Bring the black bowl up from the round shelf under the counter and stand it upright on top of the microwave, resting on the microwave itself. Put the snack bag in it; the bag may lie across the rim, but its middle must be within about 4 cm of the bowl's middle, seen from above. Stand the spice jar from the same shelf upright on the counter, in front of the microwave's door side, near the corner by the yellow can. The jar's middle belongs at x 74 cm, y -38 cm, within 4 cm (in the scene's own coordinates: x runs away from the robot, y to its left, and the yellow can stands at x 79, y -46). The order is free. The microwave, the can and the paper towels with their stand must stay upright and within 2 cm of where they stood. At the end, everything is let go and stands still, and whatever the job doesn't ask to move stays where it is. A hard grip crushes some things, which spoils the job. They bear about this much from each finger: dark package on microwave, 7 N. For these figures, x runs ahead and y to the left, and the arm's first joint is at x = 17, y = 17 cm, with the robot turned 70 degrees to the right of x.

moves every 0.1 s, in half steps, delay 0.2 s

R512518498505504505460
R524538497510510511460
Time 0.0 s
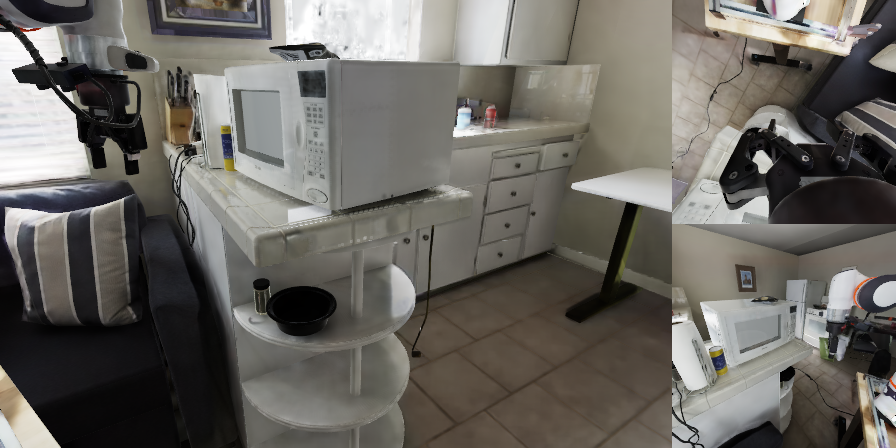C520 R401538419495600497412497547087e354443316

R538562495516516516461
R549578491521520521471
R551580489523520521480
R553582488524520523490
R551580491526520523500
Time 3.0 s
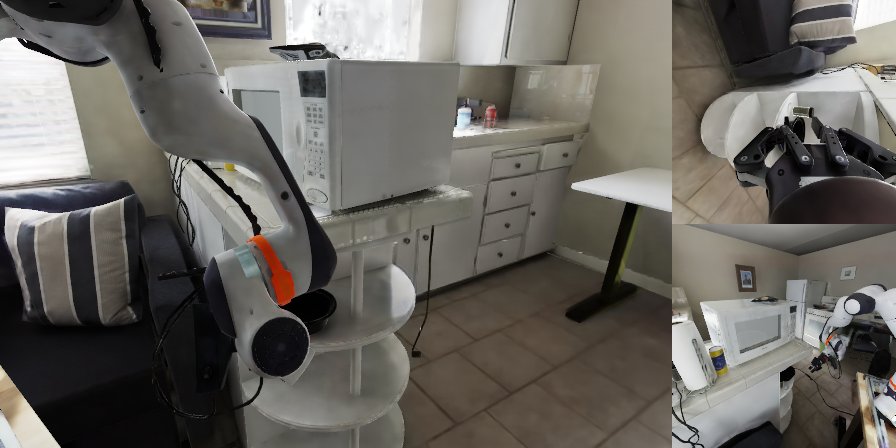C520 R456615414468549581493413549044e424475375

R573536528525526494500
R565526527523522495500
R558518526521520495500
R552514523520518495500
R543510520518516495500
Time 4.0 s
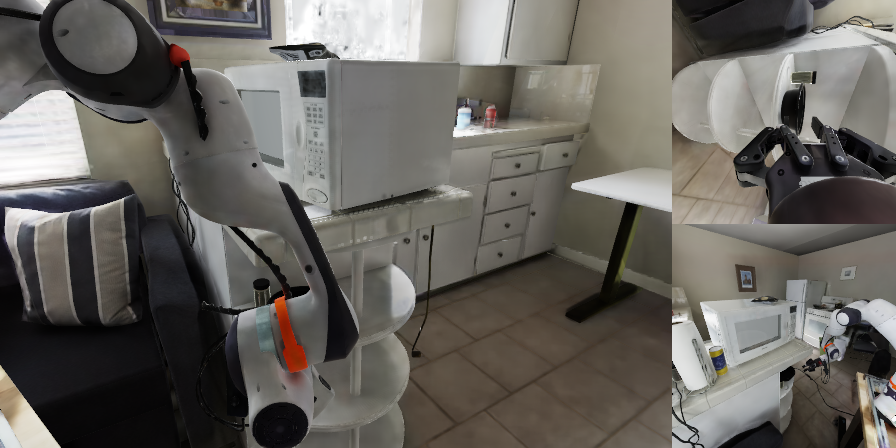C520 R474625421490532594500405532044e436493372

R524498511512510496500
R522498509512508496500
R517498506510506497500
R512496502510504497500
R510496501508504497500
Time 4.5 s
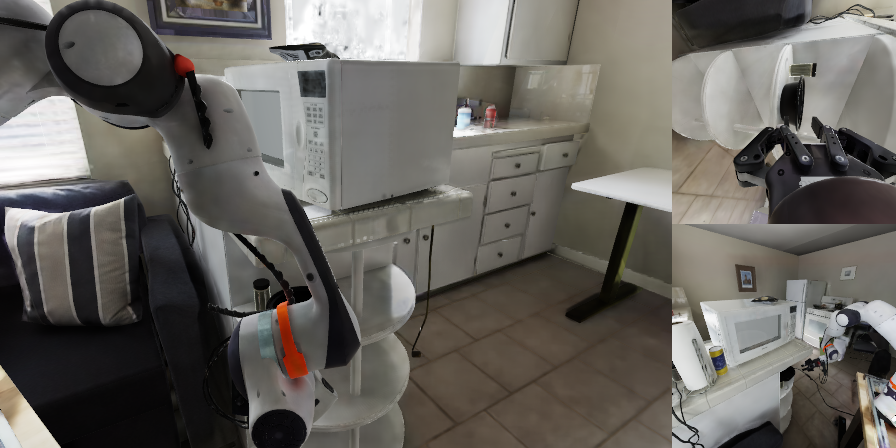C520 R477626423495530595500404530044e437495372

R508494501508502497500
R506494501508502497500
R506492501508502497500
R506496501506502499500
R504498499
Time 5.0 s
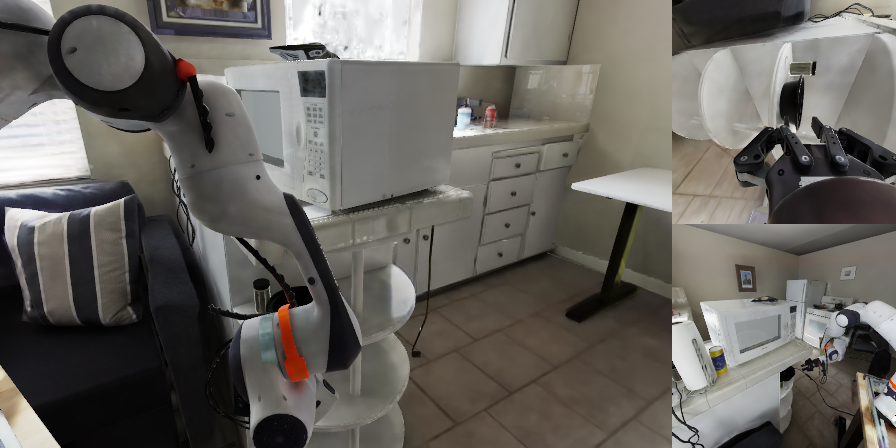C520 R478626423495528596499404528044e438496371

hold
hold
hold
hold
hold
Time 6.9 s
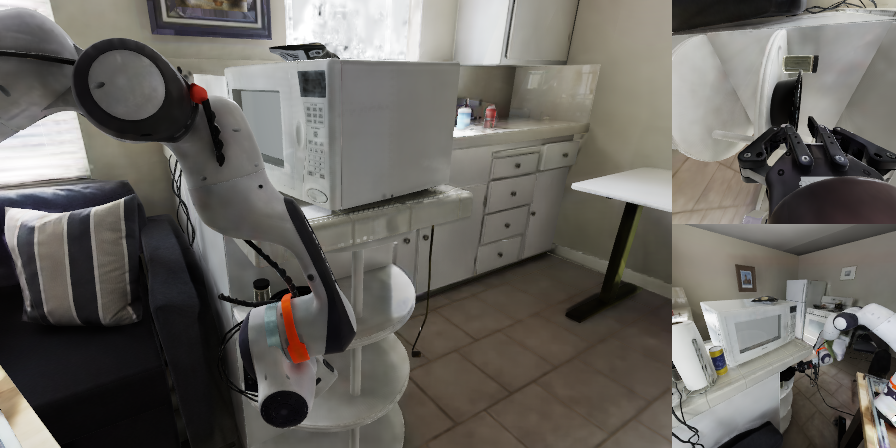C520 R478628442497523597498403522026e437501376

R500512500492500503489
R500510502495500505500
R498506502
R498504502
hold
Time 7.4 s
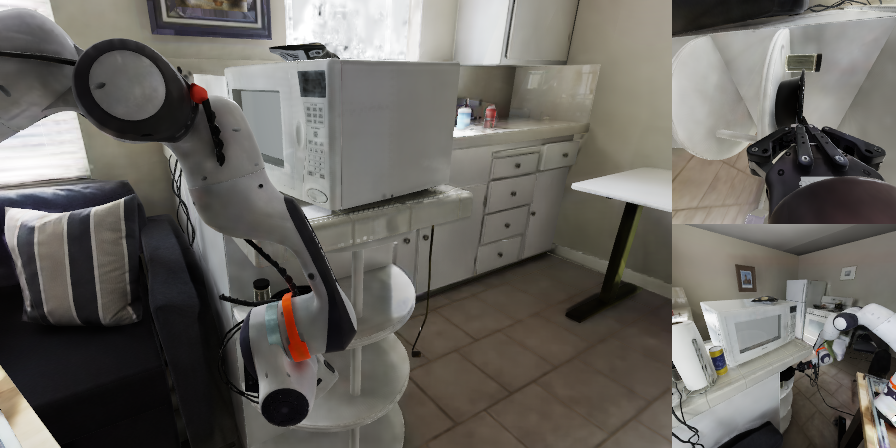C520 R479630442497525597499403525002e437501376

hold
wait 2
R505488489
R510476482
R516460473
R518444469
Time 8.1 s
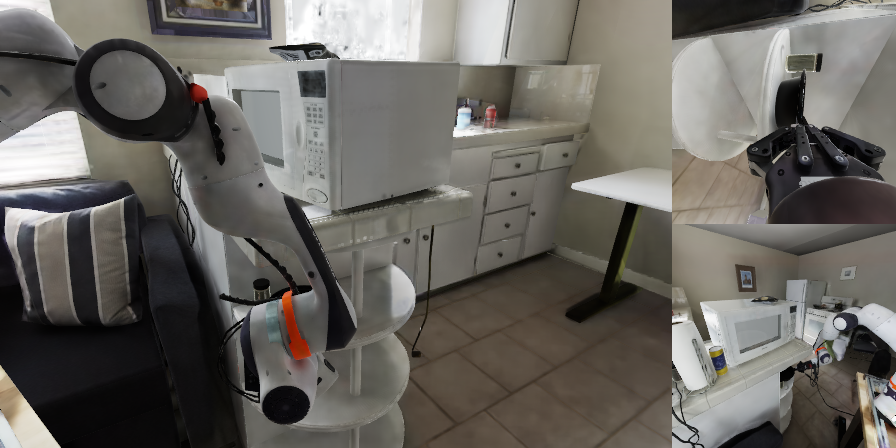C520 R479630442497526597500403526002e437501376

R511446476
R500452484
R491462491
R485470492
R485474492
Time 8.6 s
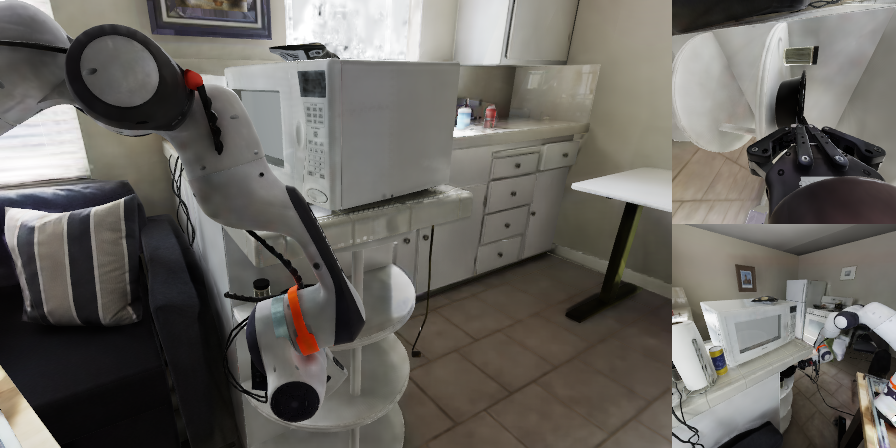C520 R483626439497527596499404527002e436498375

R485474494
R489474495
R493478497
R498484498
R500492498
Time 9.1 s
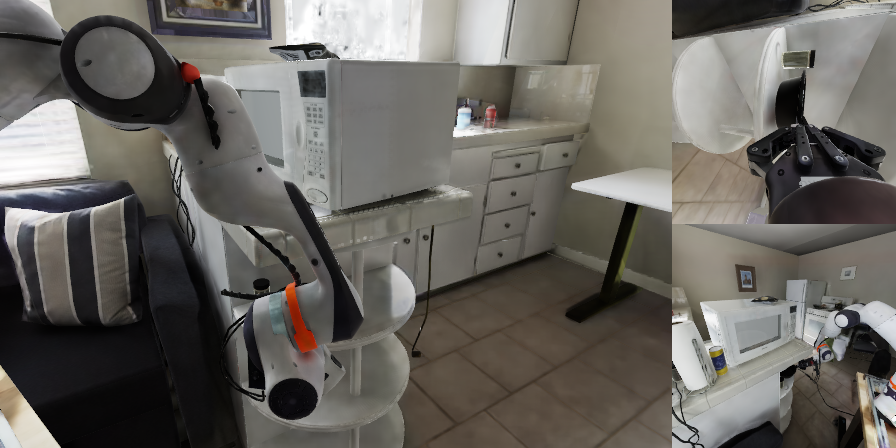C520 R482625438496527596499404527002e436497375

hold
hold
R501504504
R501504504
R501504504
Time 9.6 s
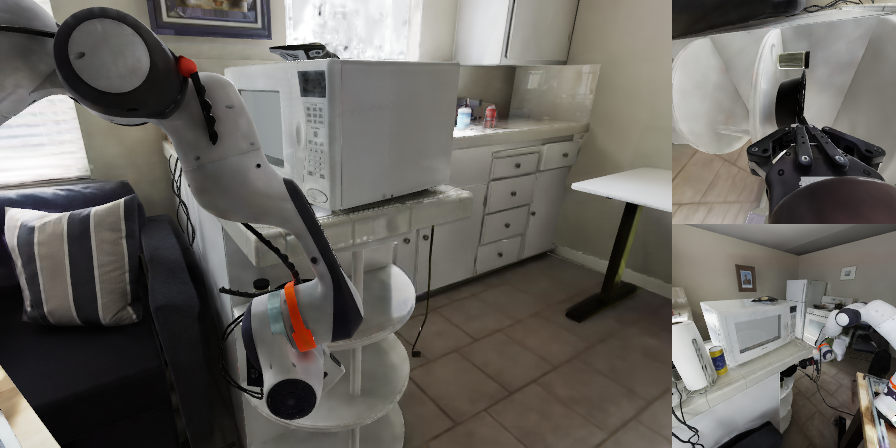C520 R481622437496526597500403526002e436495374

R502504502
R502506500
R504506499
R504506499
R502506500
R502506502
R502506502
R502504502
R502504502
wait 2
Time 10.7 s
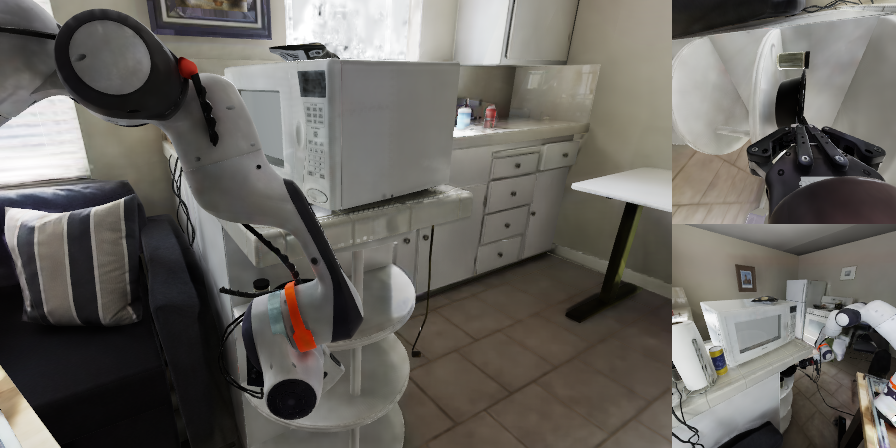C520 R481623438496525597500403525002e436495374

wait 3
R489488479
R478476461
R459462441498492500498
R443446429498484498498
R434432425498478498498
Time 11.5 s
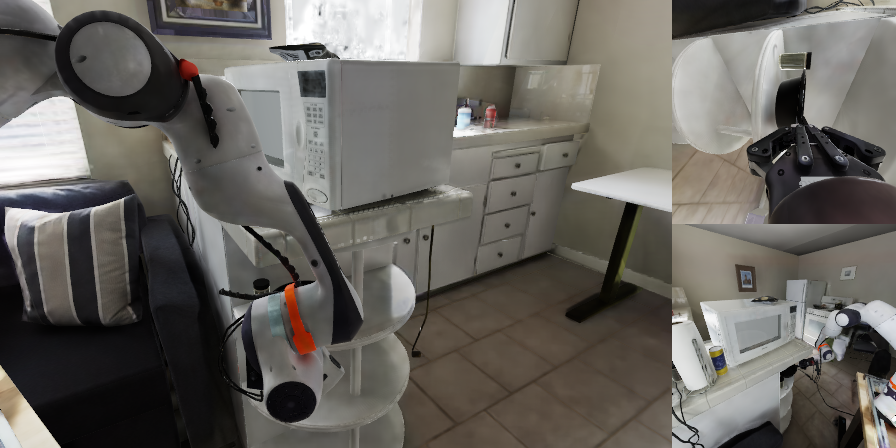C520 R480623436495526596499403526002e436495373

R447436441498482500498
R442434446498480500498
R434434447500476500498
R425432442500474500498
R440442452500480500498
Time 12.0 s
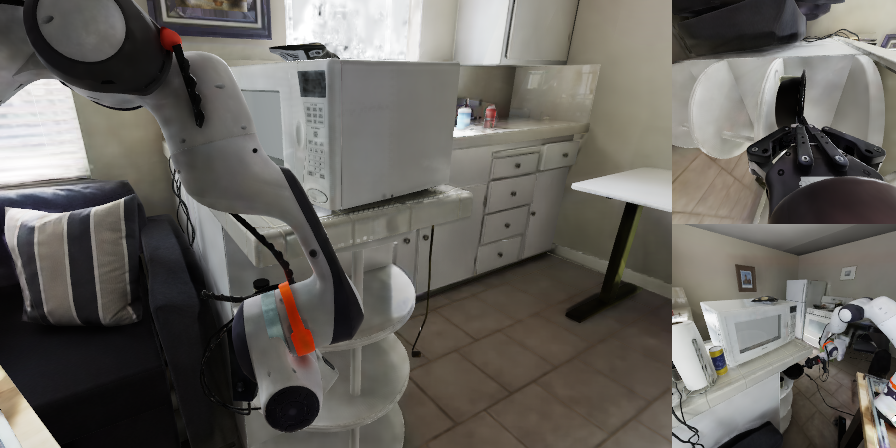C520 R471617425483528594495404527002e435488370

R440440450498480500498
R436436447498476500498
R427432442498474498498
R443440454500480498498
R428424448498474498498
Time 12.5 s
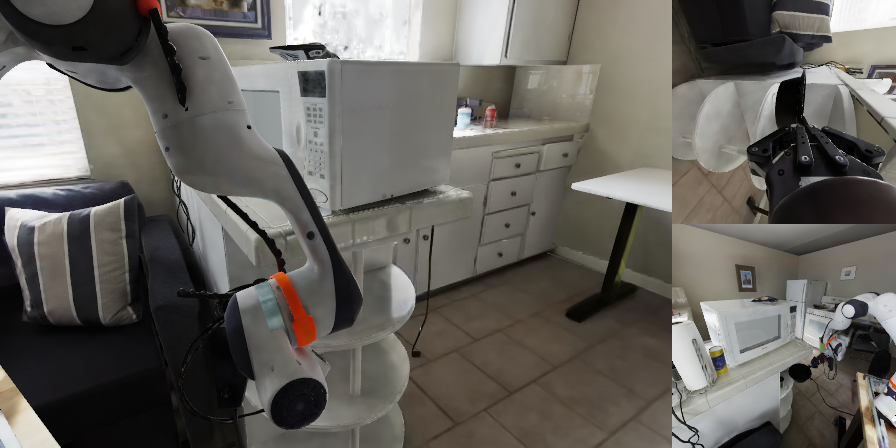C520 R461610415467529590490404527002e433482367

R410408438498464500498
R401380442496458499498
R400360452498458498498
R410340481500474498498
R435374497500488500498
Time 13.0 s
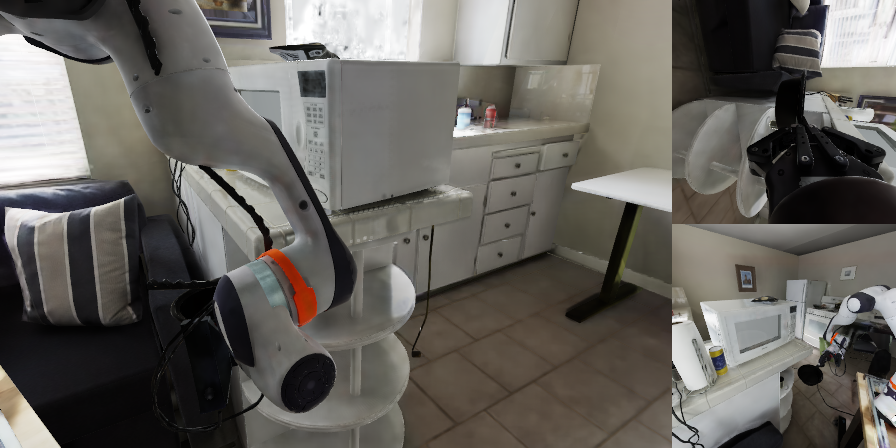C520 R447599404448530580484405526002e428473364

R439368511498500502498
R447362526499506504498
R451348539499510504498
R458336557499510504498
R463332566497510505498
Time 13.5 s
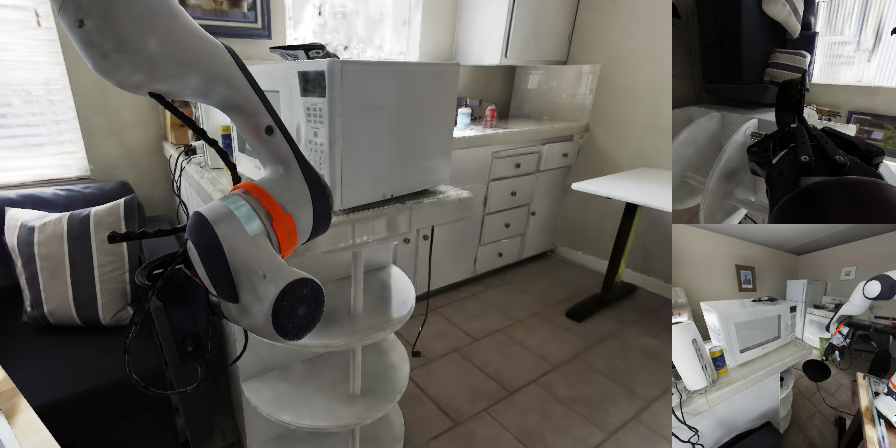C520 R438577405441529575480404522002e413456358

R468336569496512503498
R470340571496512503498
R472344573498514502498
R473344577499514504498
R475346578501516506498
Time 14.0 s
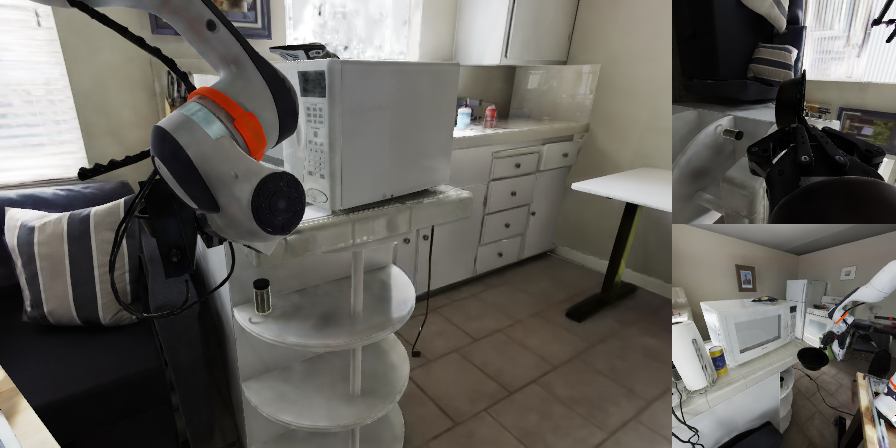C520 R434549416442528577482404521002e393444346

R475346580501516506498
R475348578501516506498
R477350578501514506498
R479348578501514508498
R483346577501514508498
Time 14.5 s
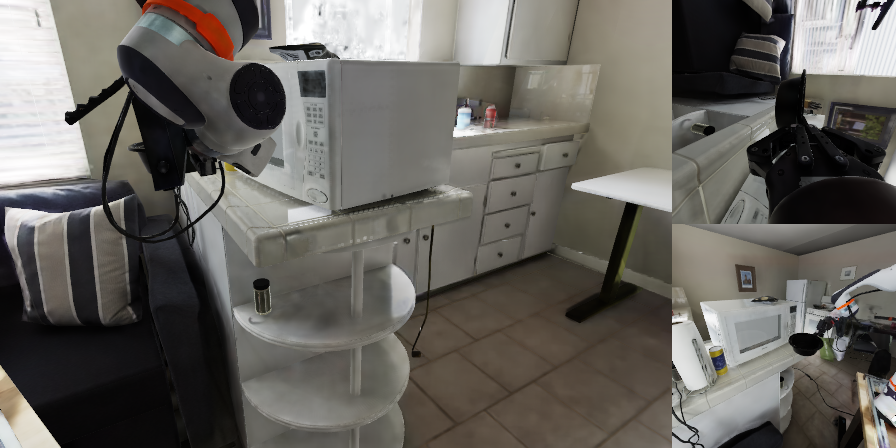C520 R431522431446527579483404521002e376440335

R485348581501514508498
R488348583501514508498
R493354590501512508498
R496358598501512510498
R504370611503512510498
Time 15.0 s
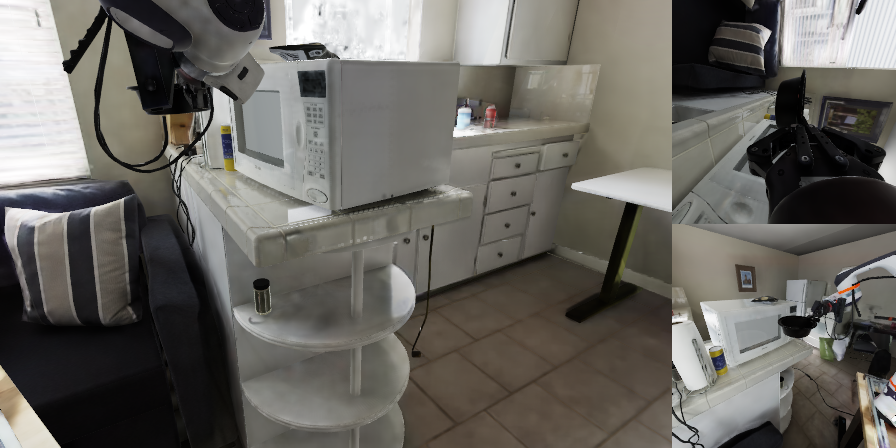C520 R428493446450526583484403520002e367439328

R512380622503512510498
R519404618501520510498
R525424614499528510498
R525442601499532510498
R524452598499536510498
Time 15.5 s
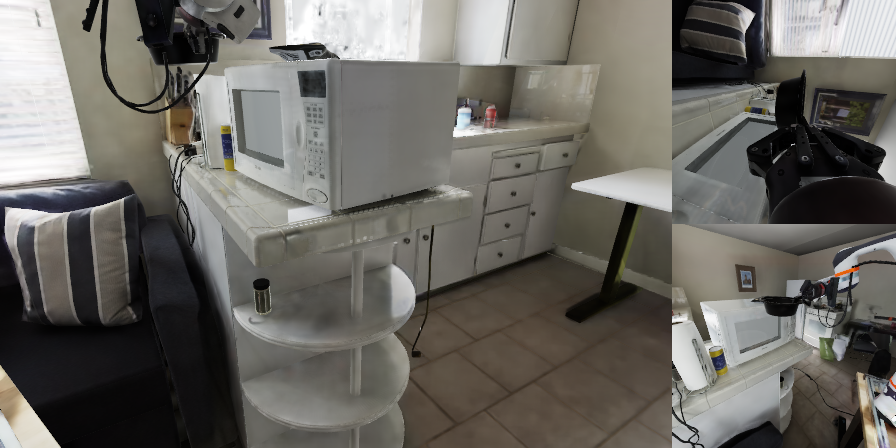C520 R428474463455524586485403519002e366439330

R526454597499540510498
R528458593499538510498
R528464595502540512498
R532470598502540512498
R532476594502540512498
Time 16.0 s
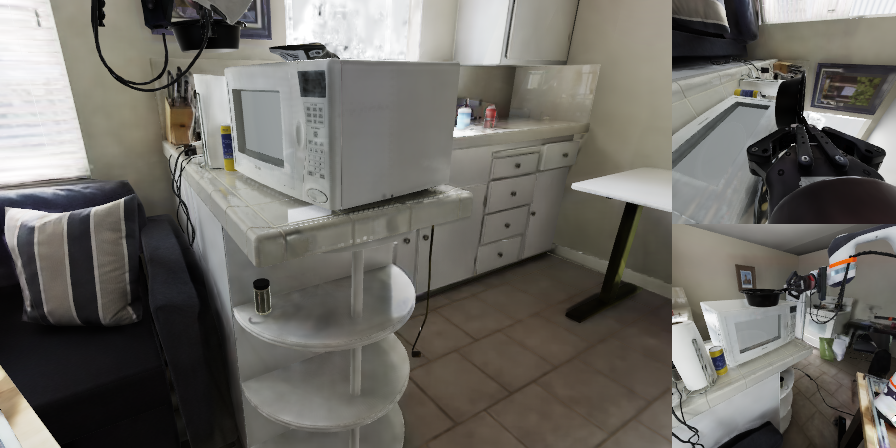C520 R432467480475525594490403523002e367439334

R534480598502540512498
R537482602502540512498
R537486600503538510498
R537490602503540510498
R539496603504540512498
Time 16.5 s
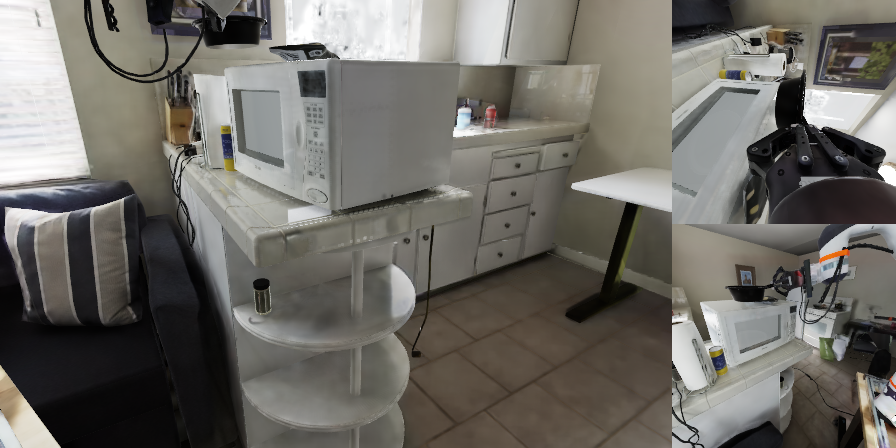C520 R437463496498525597495403525002e369439343

R538498597504538512498
R536510592506534511498
R536518584505530509498
R530516564503522510498
R526520553503516508498
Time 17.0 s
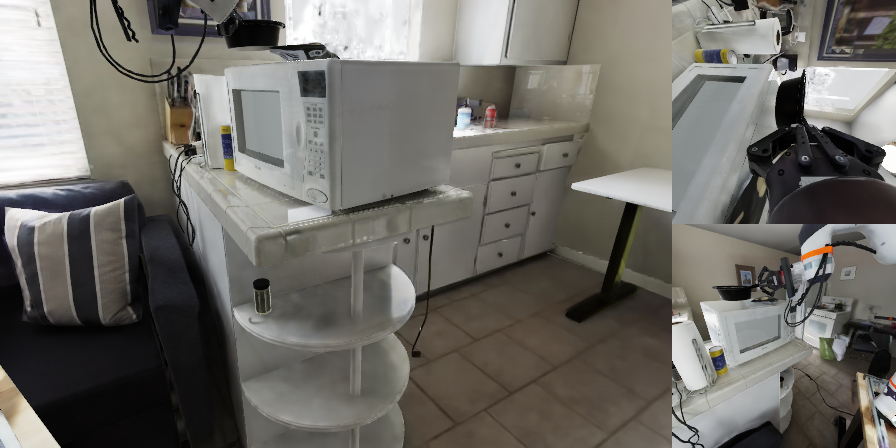C520 R443464511518525595501403525002e375442356

R520520540505510507498
R515520532505508507498
R512518527505506505498
R507512521503504504498
R505512518
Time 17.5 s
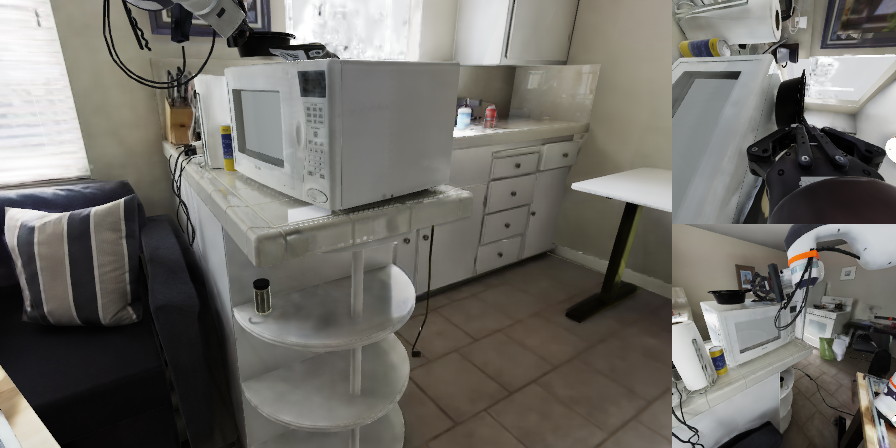C520 R447470519523525594505403524002e379445366

R502512514
R502514512
R502514512
R501514510
R501508508
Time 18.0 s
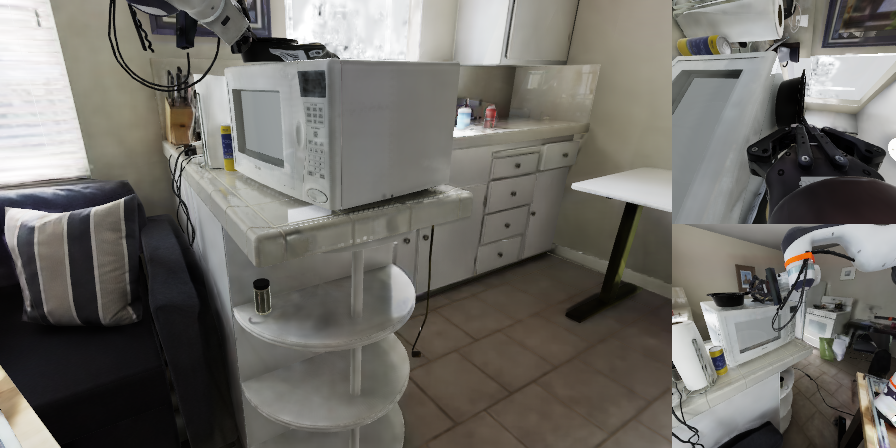C520 R448473521523525594505403524002e381446368

R499504508
R499500506
R499500504
R499500504
R499500504
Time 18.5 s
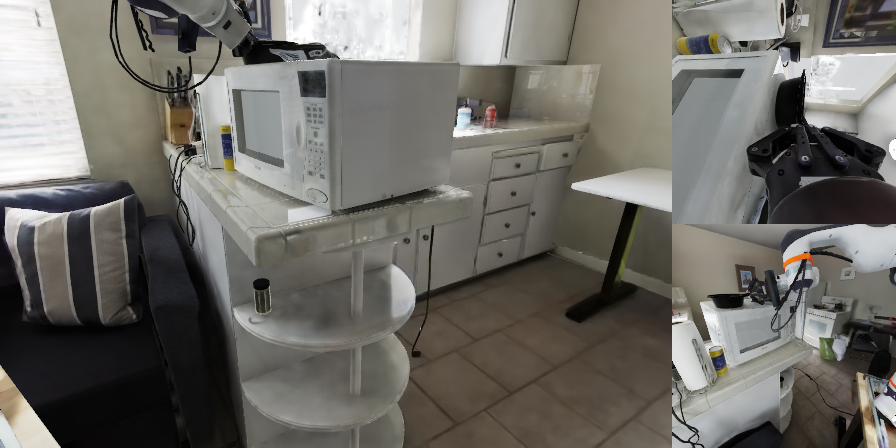C520 R448474522523525594505403524002e381447369

R499500504
R496500503
hold
hold
hold
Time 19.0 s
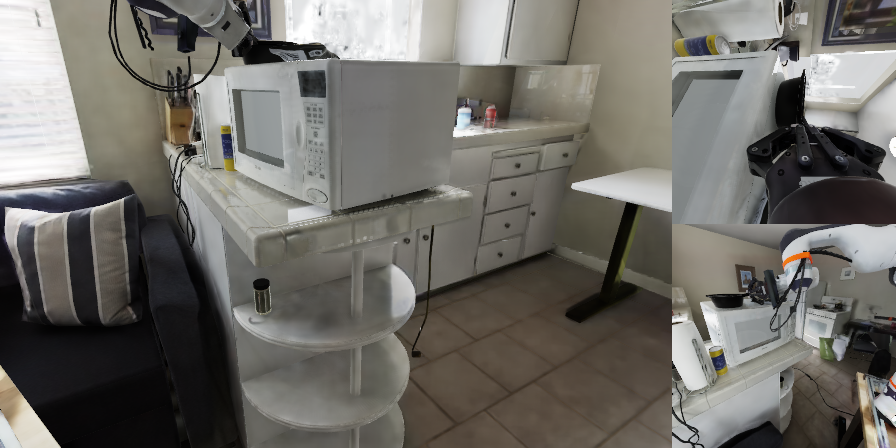C520 R448474522524524594507403523002e381447370

hold
hold
R502500500500500500528
R502500500500500500528
R502500500500500500525
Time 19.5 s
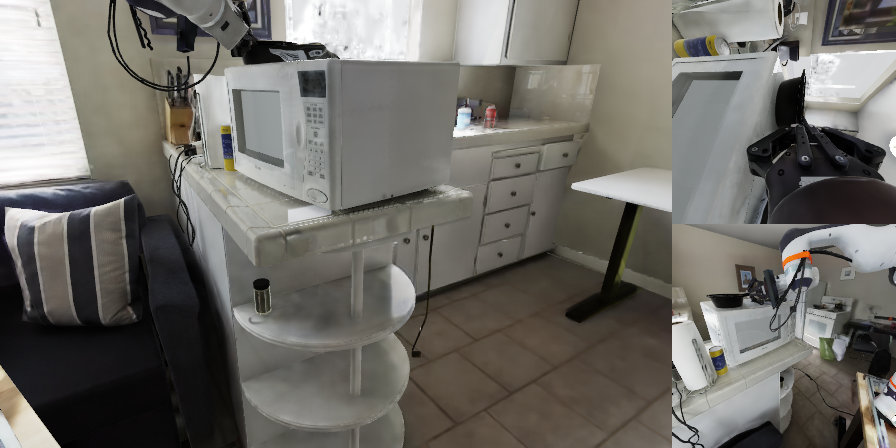C520 R448474522524524594507403523003e381447370

R500502500500500500515
R500504500500500500507
hold
hold
hold
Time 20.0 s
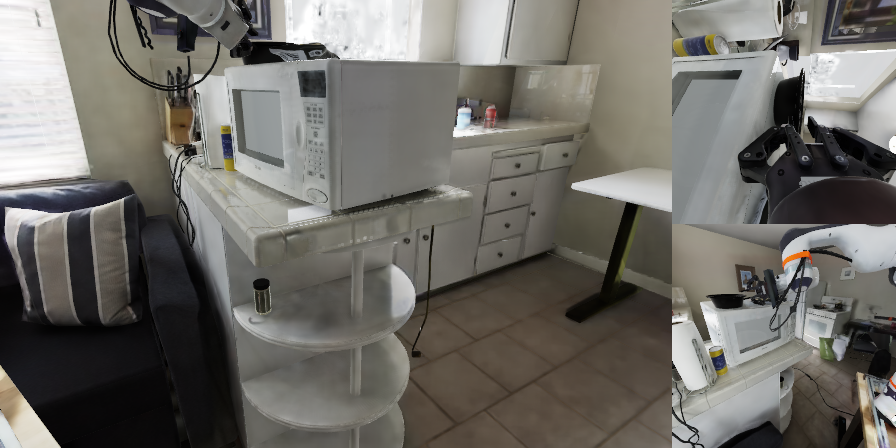C520 R448474522525524594507403523030e381447370

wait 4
R495492480
R491486463
R507476450494500501500
R509478450492498501500
R526474442484498504500
R519486449485496508500
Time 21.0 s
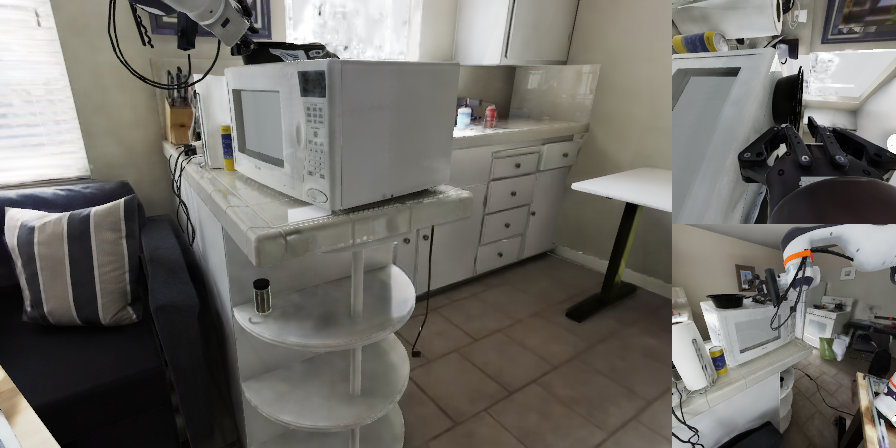C520 R450472520526524594506403523030e381446369

R536494458477494511500
R554500468472492514500
R565504474468494515500
R576508481466496517500
R584504492466498517500
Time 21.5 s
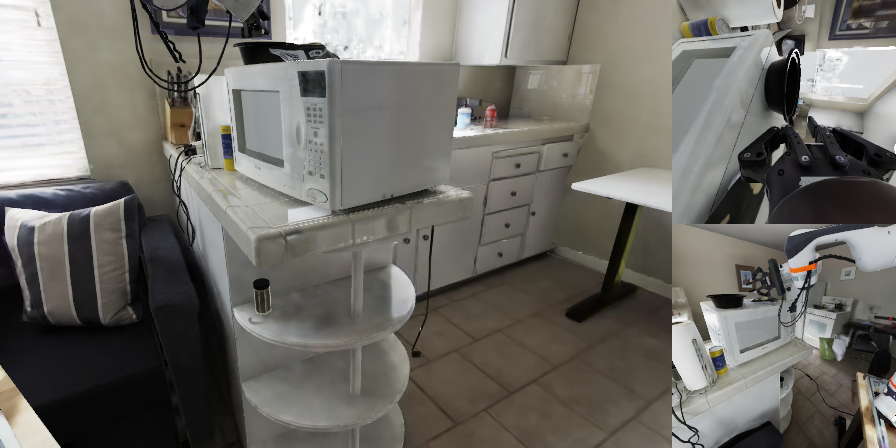C520 R459466516525533591505406533030e382445365

R583504504466498515500
R584508510468498515500
R579510513471500512500
R573512514475500512500
R562512511479502509500
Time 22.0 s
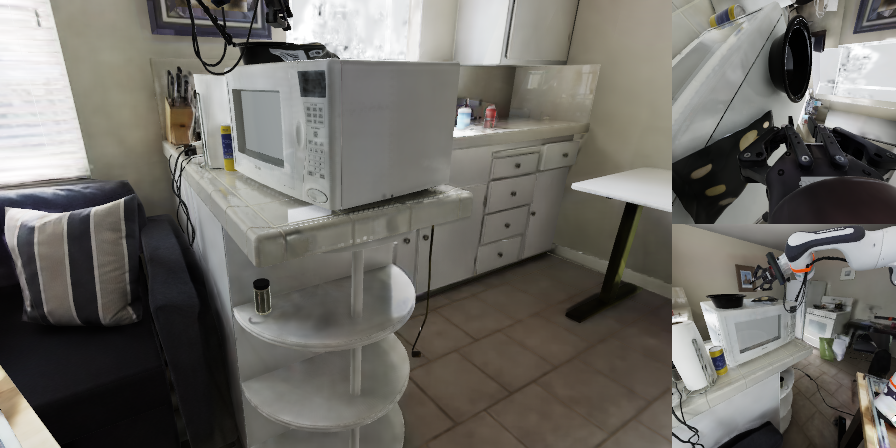C520 R473464513520551584509414550030e388448369

R552512509481502509500
R541512504483502509500
R535510501485504508500
R532510497487504508500
R532512495487504508500
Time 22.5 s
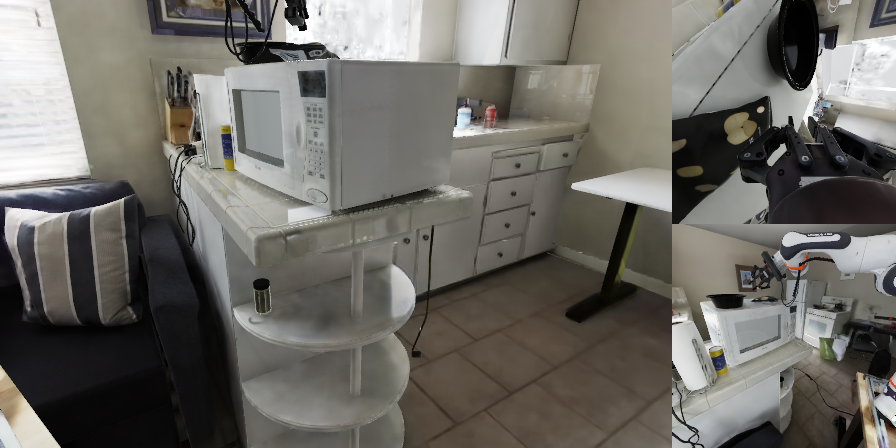C520 R481465516517559579510419558030e395455377

R531512493485504508500
R533514491485506508500
R531512489487506506500
R527514490489506506500
R520514487491506505500
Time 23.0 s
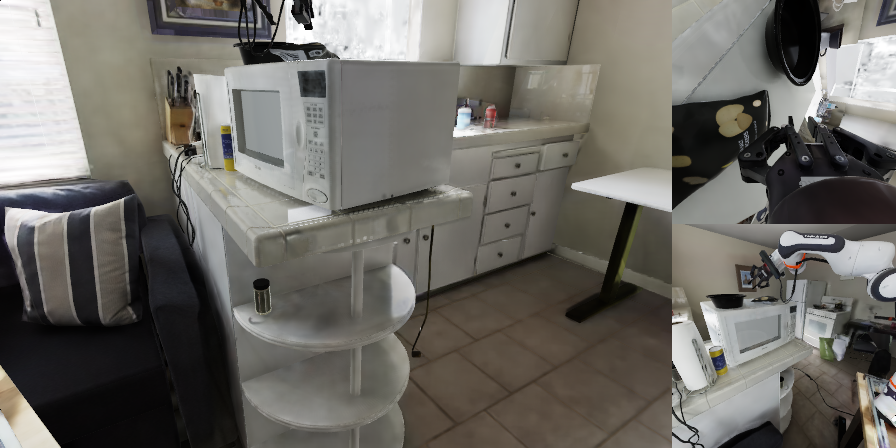C520 R485464517516562577510422561030e400459381

R516514486491506507500
R514516484491506507500
R514514482491508507500
R513516480491508507500
R510512484493506505500
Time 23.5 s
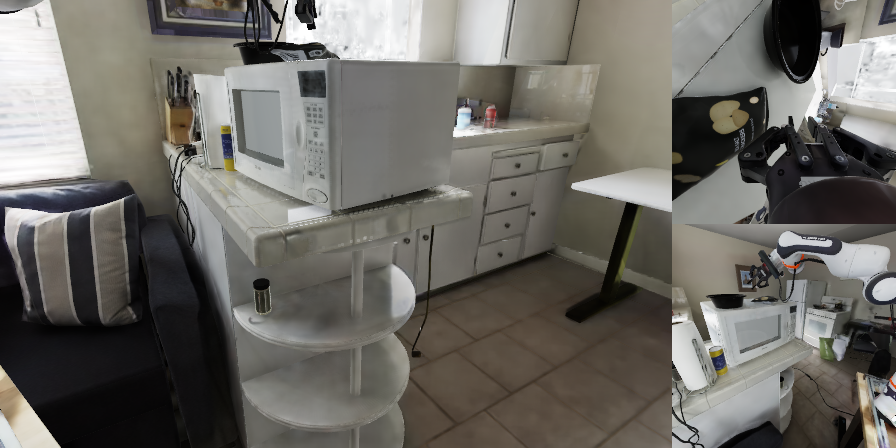C520 R486464518516563576511423563030e402462383

R505508489497504505500
R501504496
hold
R496502503
R496500503
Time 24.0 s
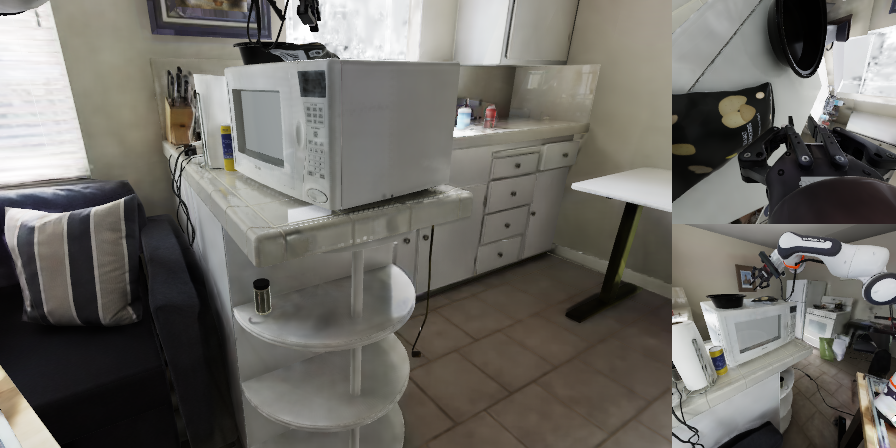C520 R488466515516566573514425564030e402462383

hold
hold
hold
hold
R498518502496498501500
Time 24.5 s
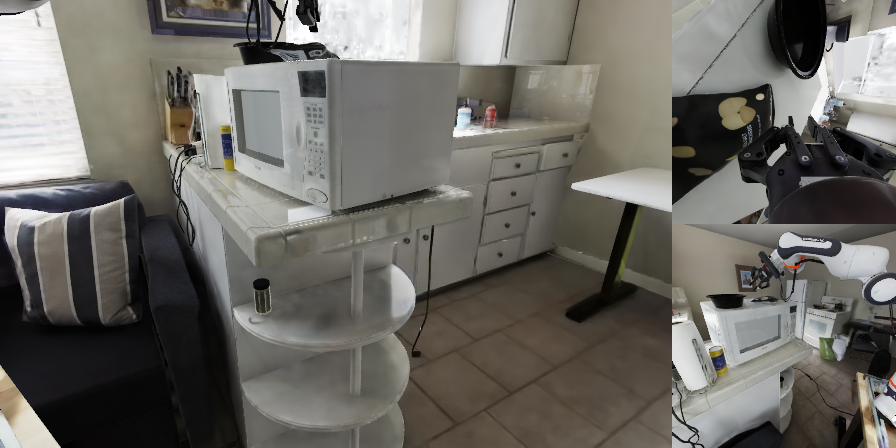C520 R488466516516566573515425564030e403463383

R499538504492498501500
R499558506486500502500
R499568508484500502500
R497560508486500502500
R495546509490500501500
R494524501492500501500
R493510493492500501500
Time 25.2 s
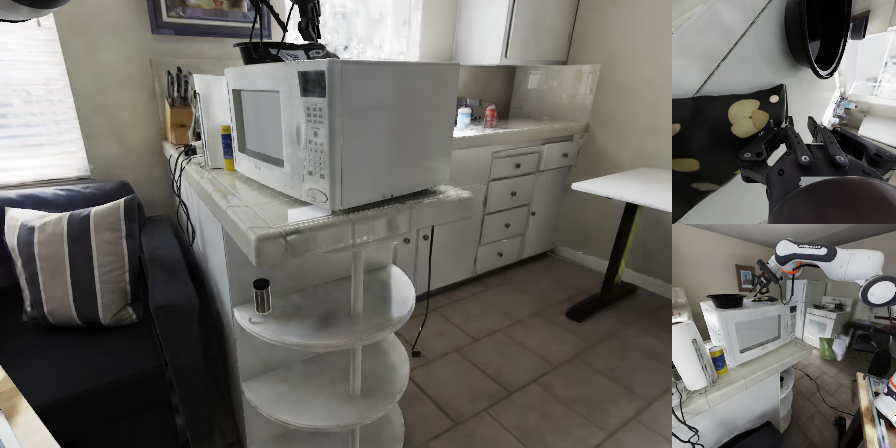C520 R488477516514572568515430570030e404464384

R491500481490500501500
R490498473488502502500
R493498467486508502500
R494500460486512502500
R493498451490518501500
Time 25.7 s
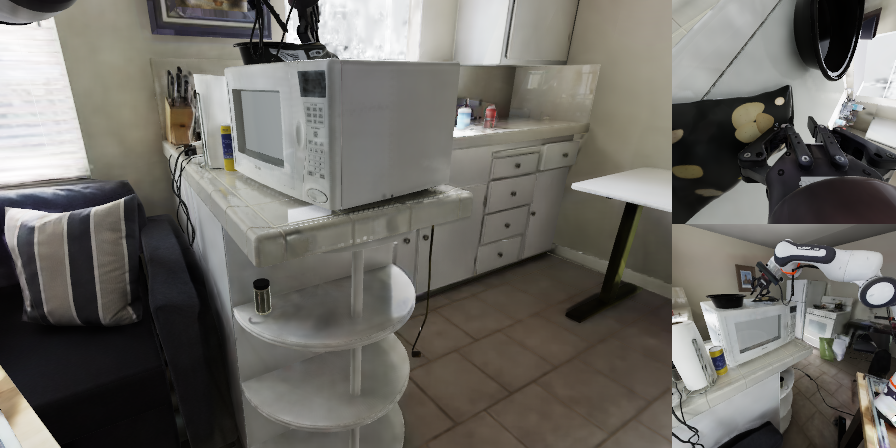C520 R487479515514575564516434574030e404465385

R488500443492520501500
R482502434494522501500
R479502428496524501500
R475502427498518500500
R469506426500512500500
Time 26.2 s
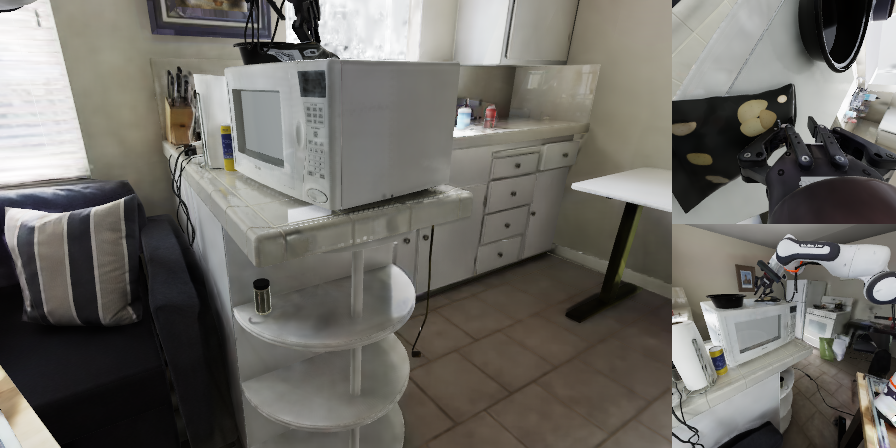C520 R487478508519579558525439575030e400460382

R473506439502506500500
R474508443
R474510449
R477510453
R480510458
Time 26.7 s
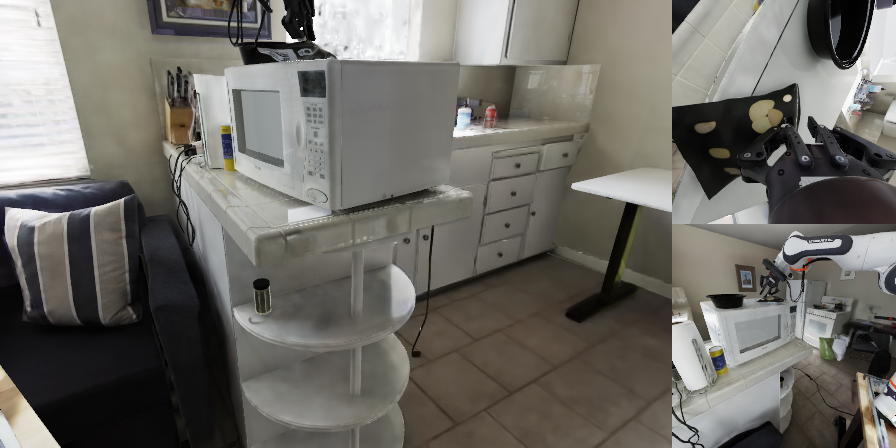C520 R484478499522579557529439574030e394452374

R482508462
R485508464
R485508466
R485508466
R487508468
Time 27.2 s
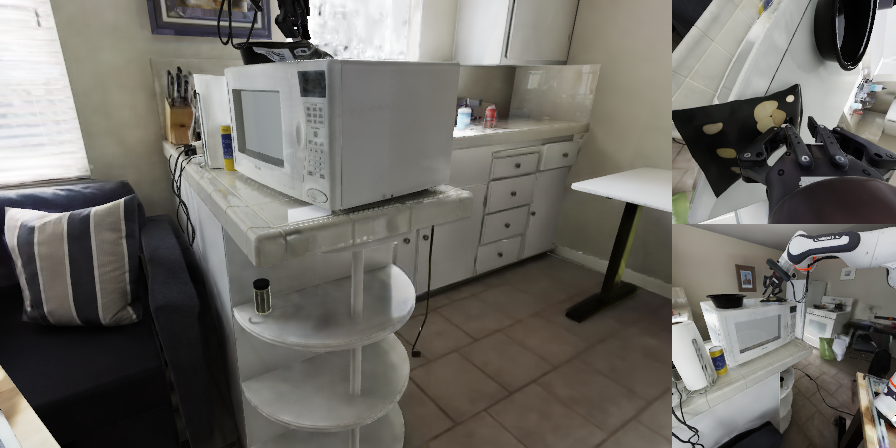C520 R482478495522579557530439574030e391449369

R490508473
R493508477
R495508482
R496508484
R496508486
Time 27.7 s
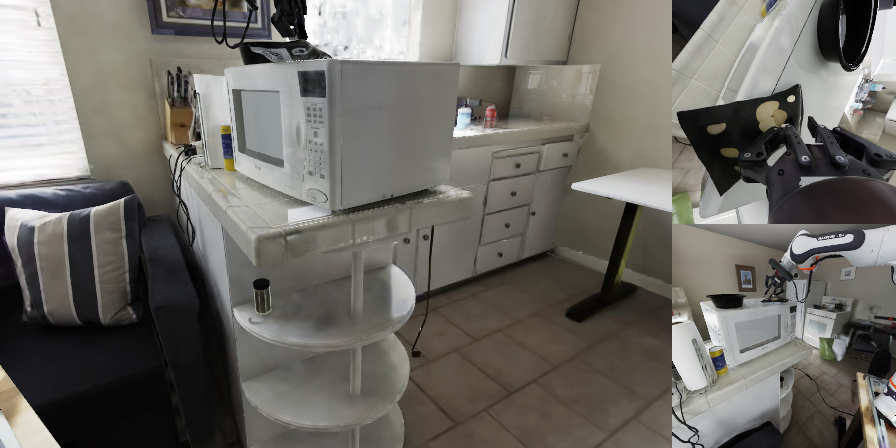C520 R480478492522579557530439573030e389447366

R498508486
R496510486
R496510488
R497510492
R499510494
